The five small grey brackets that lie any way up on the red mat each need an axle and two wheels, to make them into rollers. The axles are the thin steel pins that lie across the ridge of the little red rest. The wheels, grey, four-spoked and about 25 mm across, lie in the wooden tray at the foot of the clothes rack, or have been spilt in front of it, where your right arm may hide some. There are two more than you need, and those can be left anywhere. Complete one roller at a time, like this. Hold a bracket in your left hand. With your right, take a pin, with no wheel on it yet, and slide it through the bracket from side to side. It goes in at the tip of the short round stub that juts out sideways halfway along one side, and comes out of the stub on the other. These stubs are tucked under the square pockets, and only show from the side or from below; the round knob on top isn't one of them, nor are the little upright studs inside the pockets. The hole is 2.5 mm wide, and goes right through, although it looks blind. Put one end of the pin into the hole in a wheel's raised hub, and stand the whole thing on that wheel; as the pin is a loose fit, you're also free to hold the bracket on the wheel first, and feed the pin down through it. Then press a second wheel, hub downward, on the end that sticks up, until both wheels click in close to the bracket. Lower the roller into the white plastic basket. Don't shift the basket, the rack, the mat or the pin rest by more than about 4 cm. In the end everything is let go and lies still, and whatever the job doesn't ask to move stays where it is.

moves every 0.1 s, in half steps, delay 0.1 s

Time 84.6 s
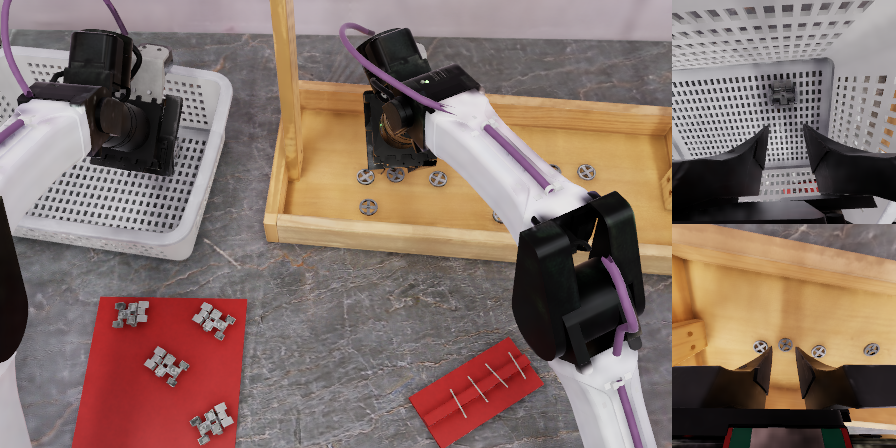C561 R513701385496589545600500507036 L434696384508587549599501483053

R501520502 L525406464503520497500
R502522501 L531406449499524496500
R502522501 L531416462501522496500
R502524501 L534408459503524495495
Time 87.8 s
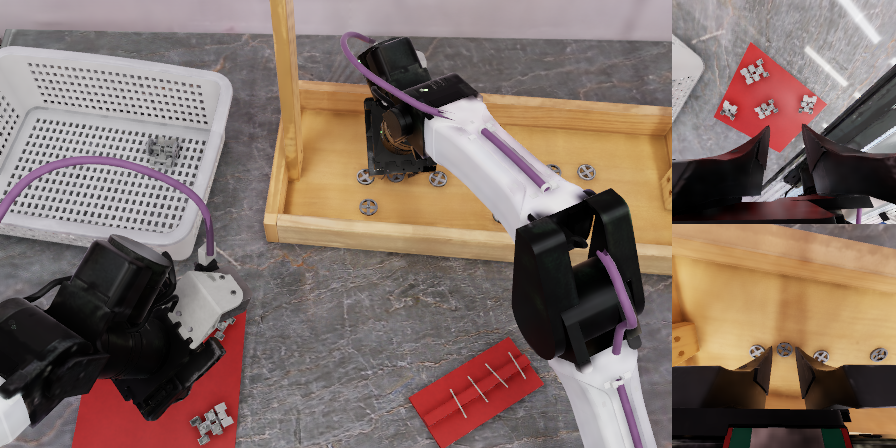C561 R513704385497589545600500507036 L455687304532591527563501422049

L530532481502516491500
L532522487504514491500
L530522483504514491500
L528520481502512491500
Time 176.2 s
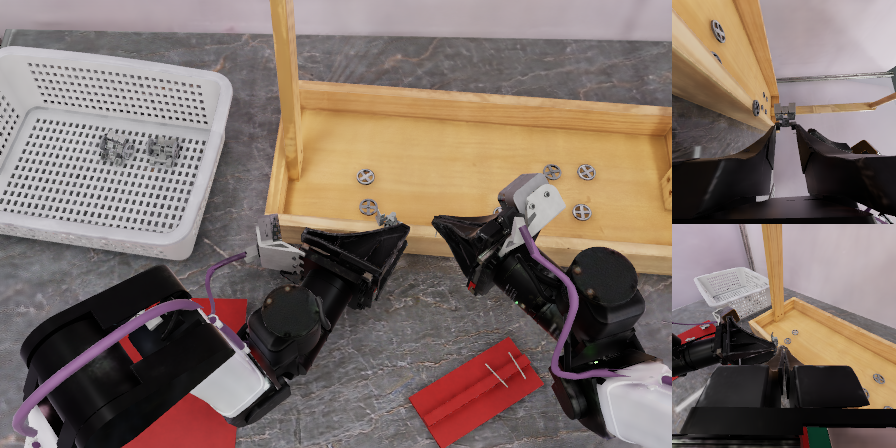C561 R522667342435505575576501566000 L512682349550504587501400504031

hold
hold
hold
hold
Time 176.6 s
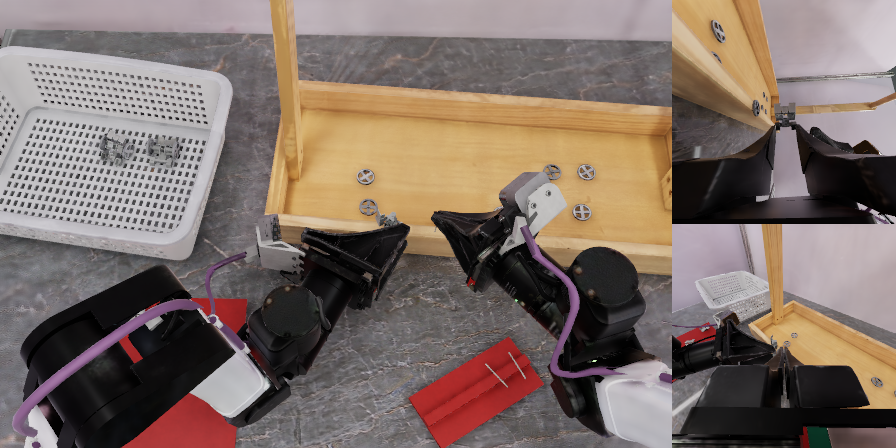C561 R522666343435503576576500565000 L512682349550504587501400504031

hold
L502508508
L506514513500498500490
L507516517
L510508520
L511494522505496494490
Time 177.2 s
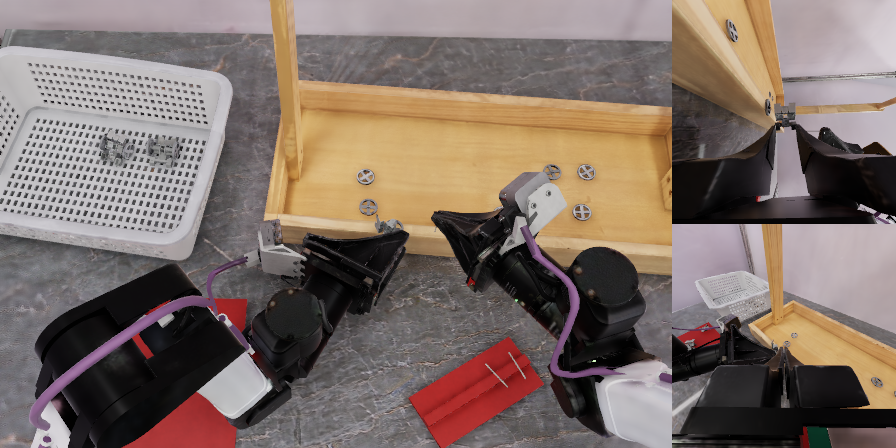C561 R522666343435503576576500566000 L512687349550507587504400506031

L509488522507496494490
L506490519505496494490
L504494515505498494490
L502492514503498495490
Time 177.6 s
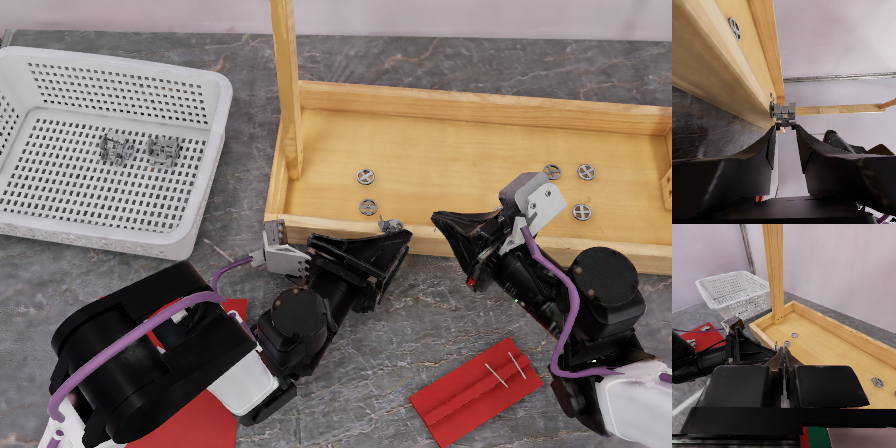C561 R522666343434503575575500566000 L514688350549506587503400505031

L501492512
L501492512
L501492512
L501492512
L501492512
L501492512
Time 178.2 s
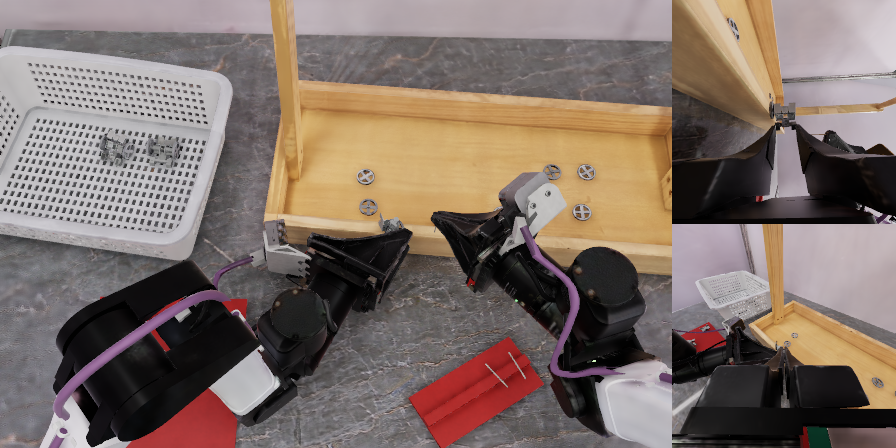C561 R521666343434503575575500566000 L514688351549504587501400504031

L502496508
hold
hold
L500506500
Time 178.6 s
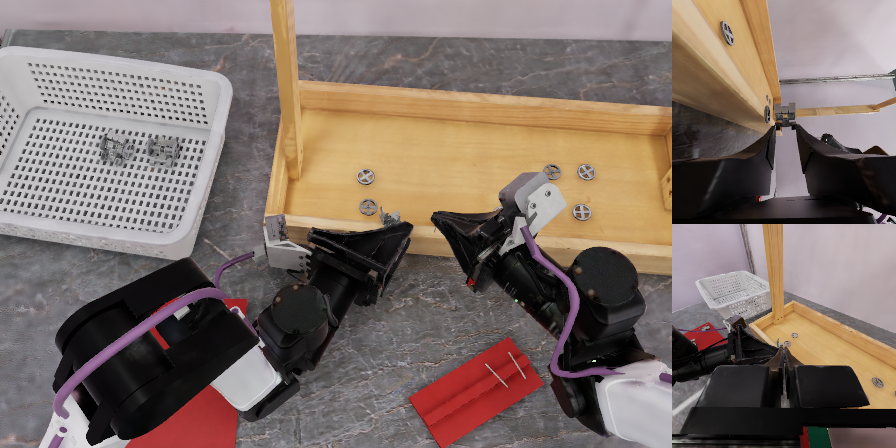C561 R521666343434503575575500566000 L514687352549503587500400504031

L499504498
hold
hold
hold
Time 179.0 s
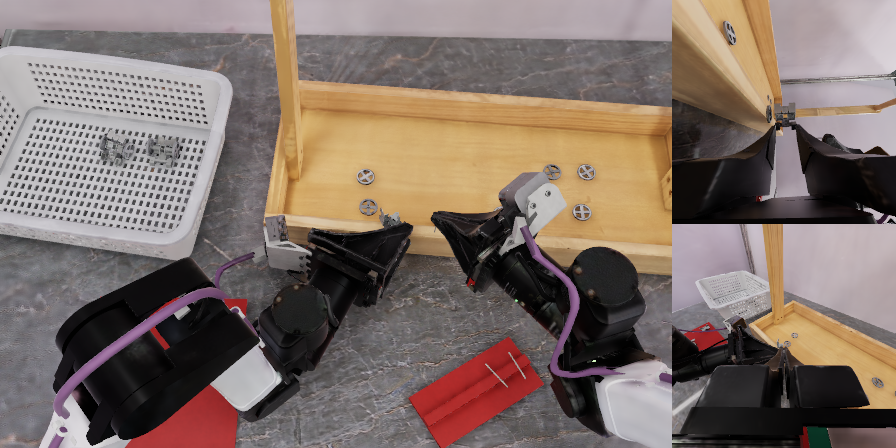C561 R521666343434503575575500566000 L514687352549504587500400504031

hold
R484502515
R470502532
R472500533
R468494532
R471492529
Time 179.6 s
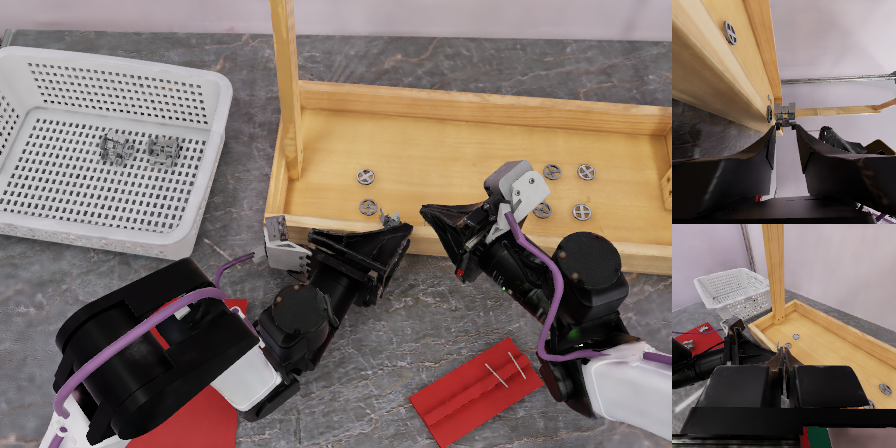C561 R518668346433505574574501567000 L514688352549504587501400504031

R472492531504504501500
R475496528504506501500
R481496522504506501500
R485494519504506501500
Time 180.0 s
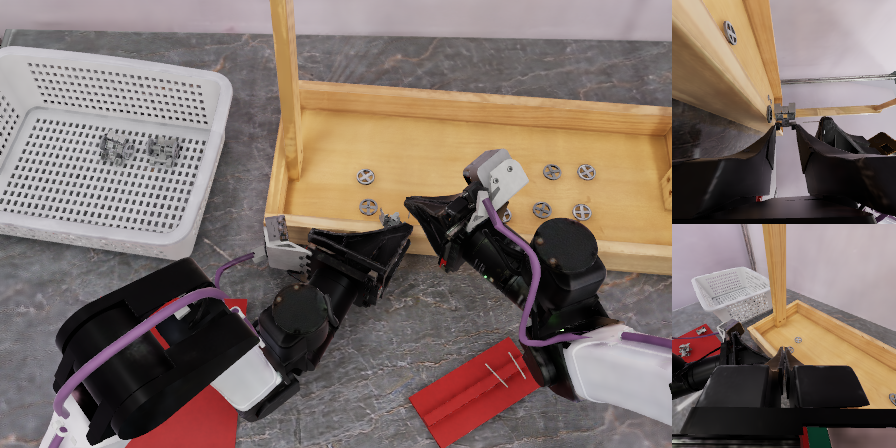C561 R514669350433506574574502567000 L514688352549504587501400504031

R489488518507506502500
R492488515509504502500
R491492511509504502500
R490494509509504504500
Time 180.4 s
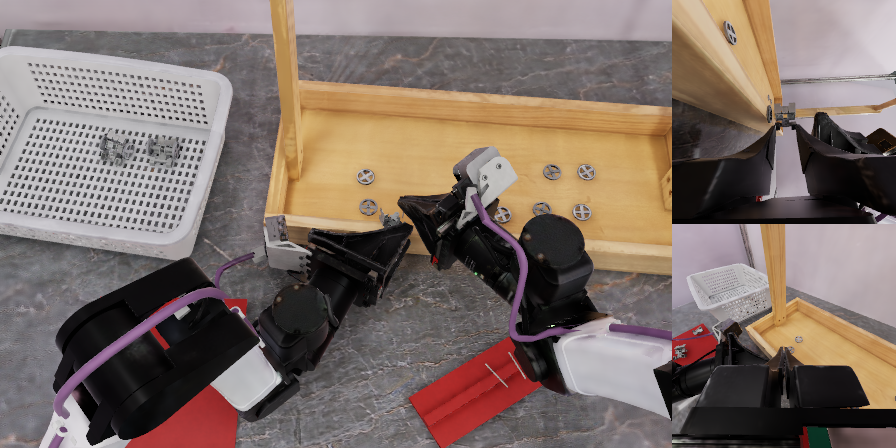C561 R513672351433508574574502567000 L514688352549504587501400504031

R490490509511504503500
R492482509511504503500
R496476507511504503500
R496474507511504503500
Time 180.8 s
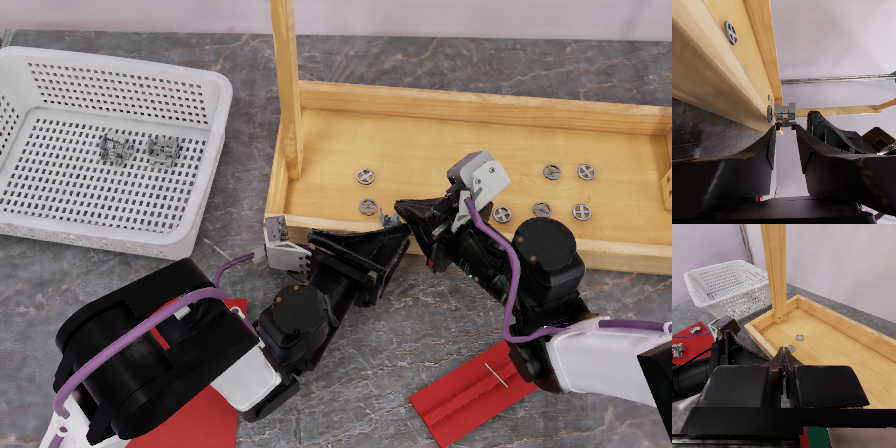C561 R512674352433509574575503567000 L514688352549504587501400504031

R495474506511504503500
R495474506511504503500
R497478505509502504500
R499482504507502502500
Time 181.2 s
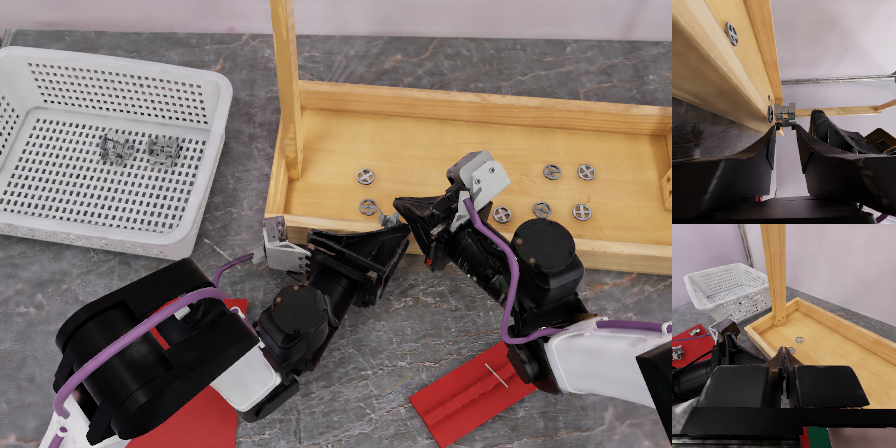C561 R512673352434507575575502566000 L513688352548504587501400505031

R499486504
R499490502
R500496500
R500502500
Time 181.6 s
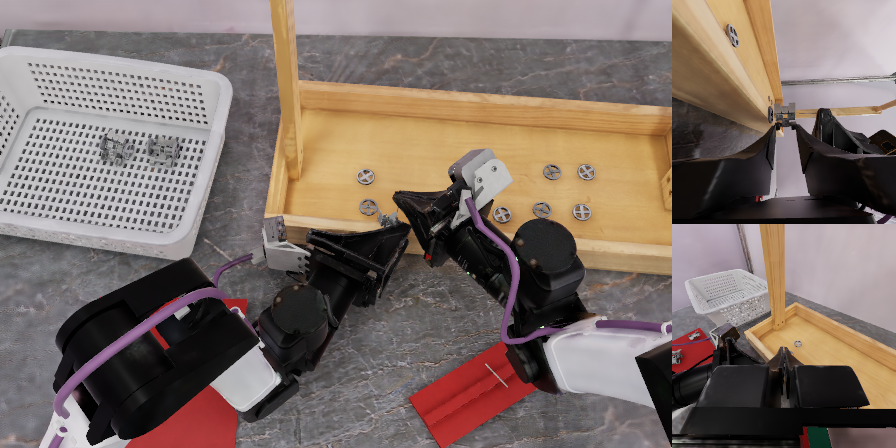C561 R511670352435503576576501565000 L513688352548504588501400505031

R502504499
R502504499
R499504498
R502504499
R502504499
R500504500
R500504500
R500504500
R500504500
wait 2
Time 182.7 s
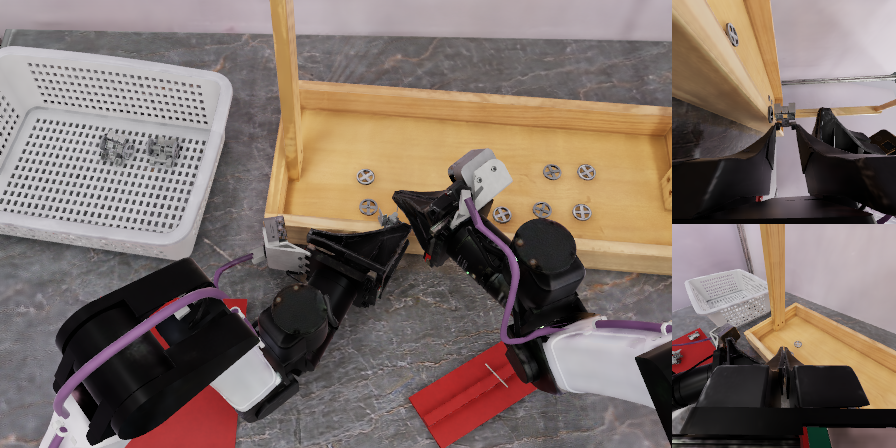C561 R511671352435504576576501565000 L513688352548504588501400505031

hold
hold
hold
hold
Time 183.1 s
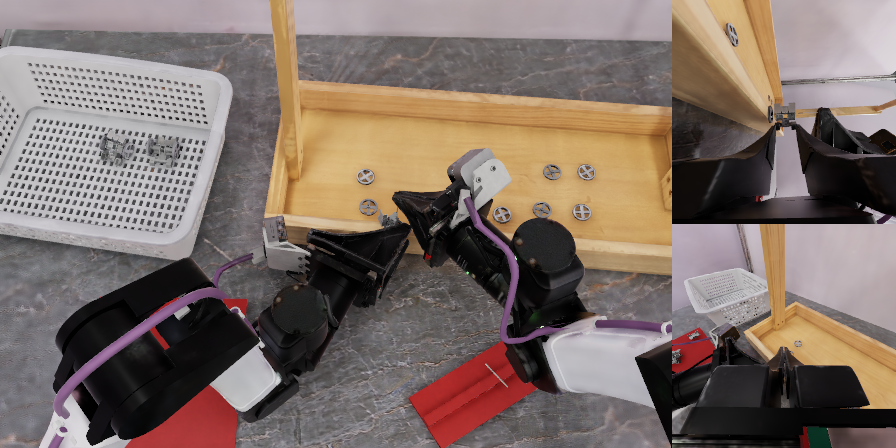C561 R511671353435504576576501565000 L513688352548504587501400505031

R499504498
R498510499498498499500
R498512499
R498510499
R498510499
R498510501
R498510501
R498510501
R498510499
R499510498
R499506498
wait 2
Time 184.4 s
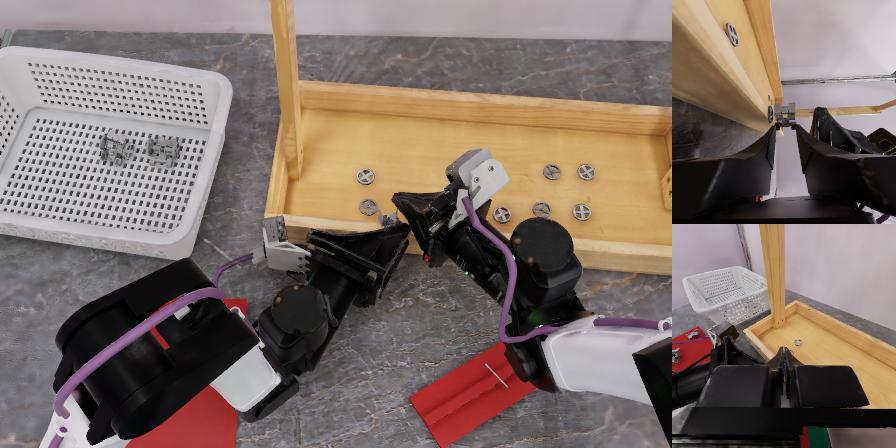C561 R511672353435505575576501565000 L513688352548504587501400505031

hold
R498500499
R497500497
R497500497
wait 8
R502500499
R504500501
hold
hold
R504500501
R504500501
hold
hold
hold
hold
R504500499
hold
hold
hold
hold
hold
hold
R502500499
R504500501500502500500
R504500501
R505500503
R505500503
R504500501
R504500501
R505500503
R505500503
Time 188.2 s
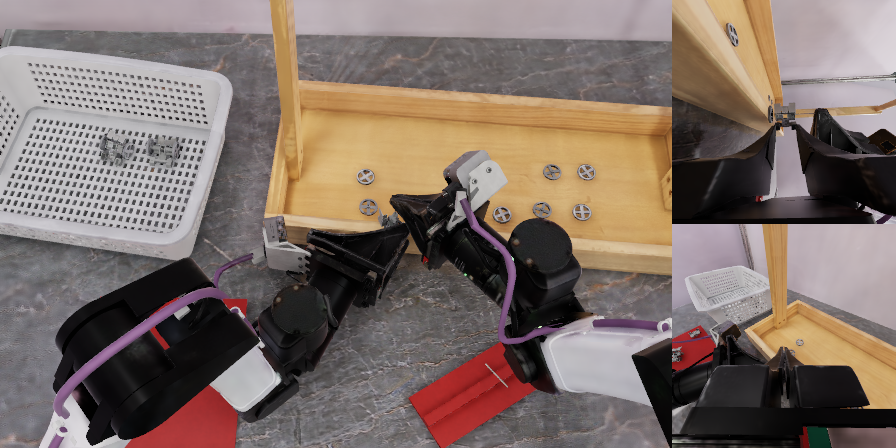C561 R511672352434505575575501566000 L513688352548504587501400505031

R503500503
R503500503
hold
R503500503
R505500503
R503500503
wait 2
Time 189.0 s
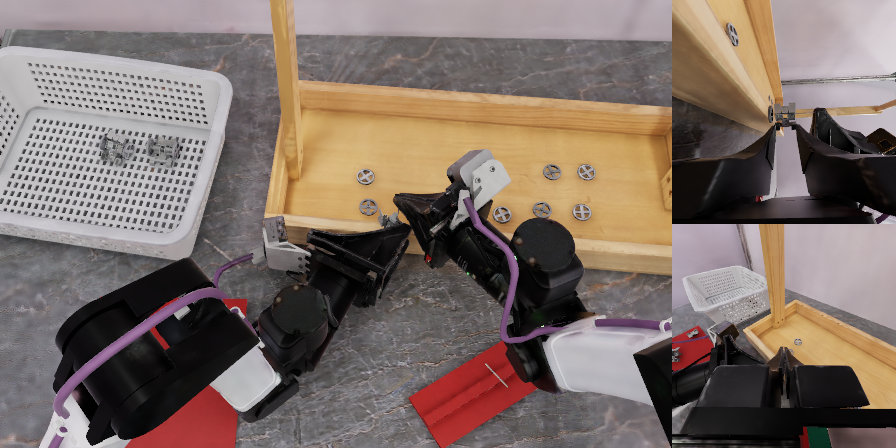C561 R512672353435505575576501565000 L513688352548504587501400505031

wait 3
R496498499
R493494498
R493494498
R496496499
R498494501
R498496501
R498494501
R498494501
R498496501
R498496501
R498496501
R498496501
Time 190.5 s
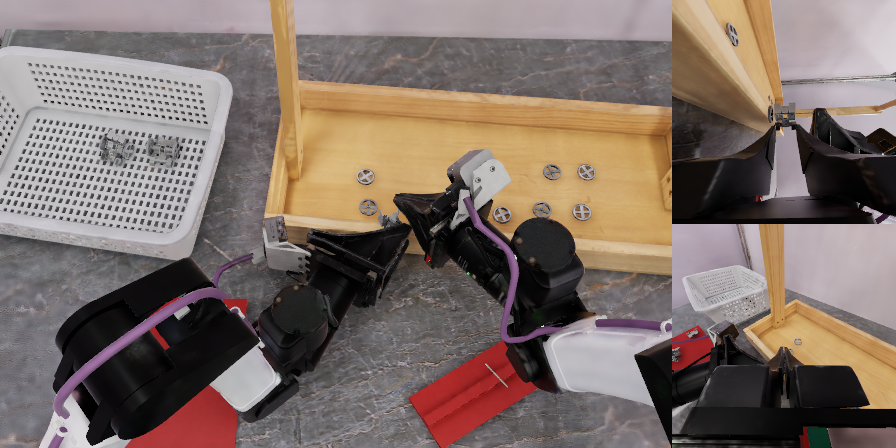C561 R512672353435506575576501565000 L513688352548504587501400505031

R498496501
R496496501
R496496501
R496496501
R496496501
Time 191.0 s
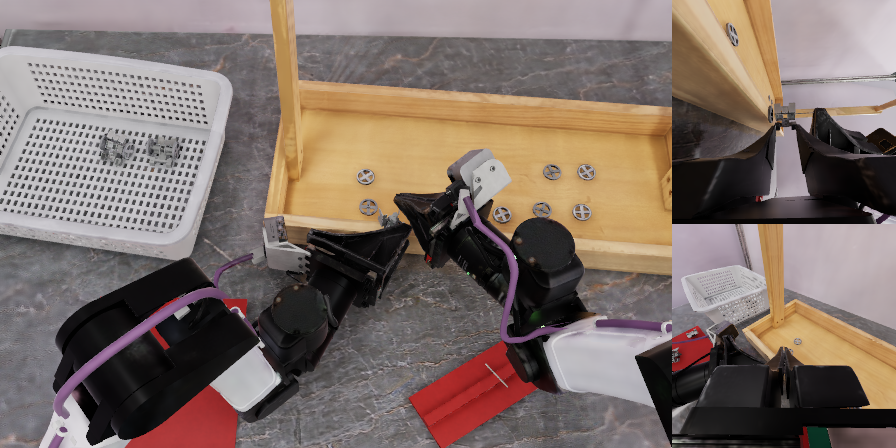C561 R512672353435506576576501565000 L513688352548504587501400505031

R498496501
R498496501
R498496501
R498496501
R498496501
R498496501
R498496501
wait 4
R498498499502498501500
R494496495
R494496495
R495496497
R499496498
R500496500
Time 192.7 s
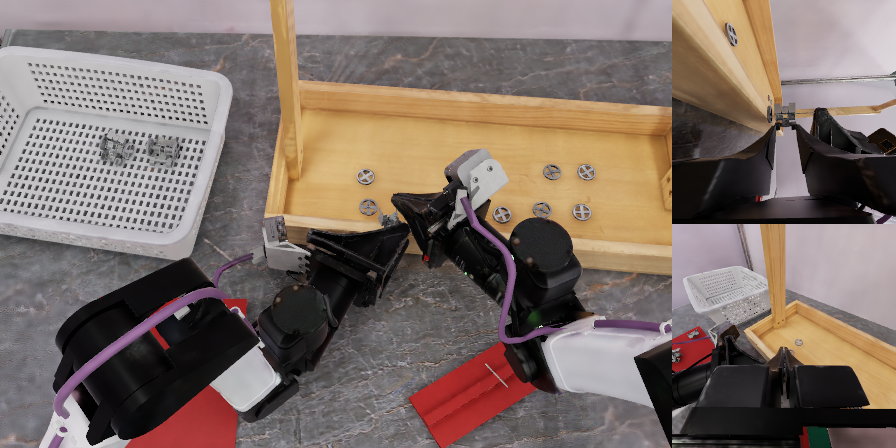C561 R511672352435506576576501565000 L513688352548504587501400504031

R500496500
R500496500
R500496500
R500496500
R500496500
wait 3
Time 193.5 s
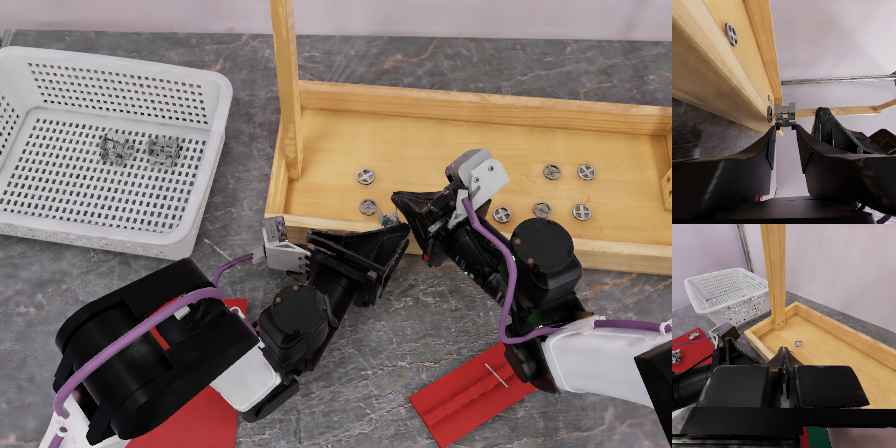C561 R511671353435504576576500565000 L513688352548504587501400504031

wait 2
R501504498
R499508498
R499510498
R501514498496500499500
R501518498
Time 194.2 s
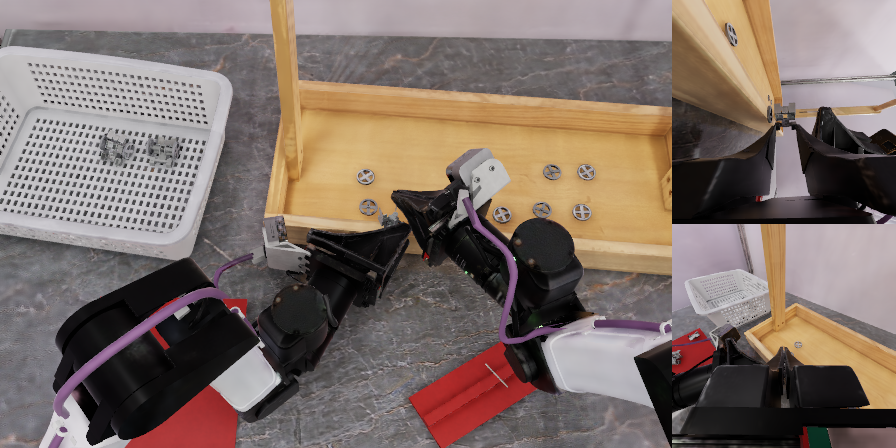C561 R511670353435503576576500565000 L513688352548504587501400504031

R501520498495500497500
R501520498495500497500
R501520498495500497500
R501520498493500498500
R501520498495500497500
R501518498495500497500
R501518498495500497500
R501518498
R501516498
R501512498
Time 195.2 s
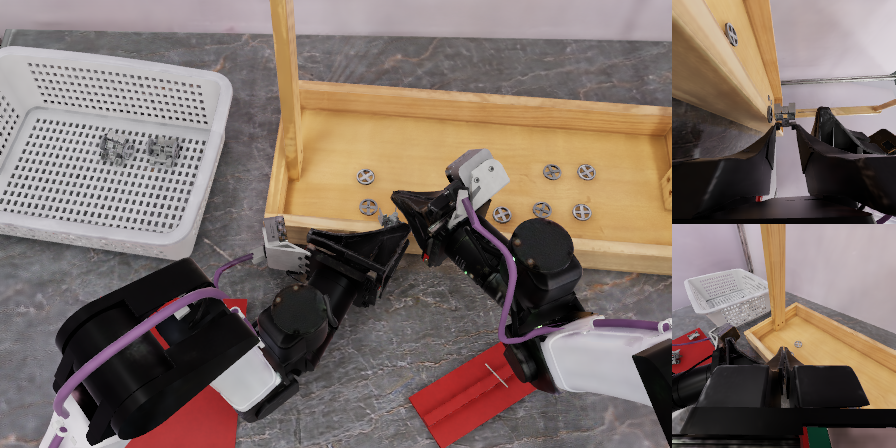C561 R511671353435504576576500565000 L513688352548504587501400504031

R501510498
R501508498
R501506498
R501504498
